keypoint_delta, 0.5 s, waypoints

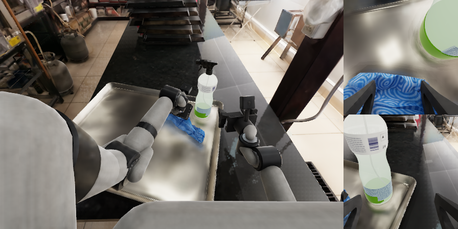R 232 459 482, -13 17 98, 99 -1 13, 89. L 50 560 571, 26 82 51, 88 1 -47, 55. Base. Camera 609, 0 71 70, 100 0 0

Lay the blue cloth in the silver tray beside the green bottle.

R500500500496500500505500501 L490444494533500478474503513
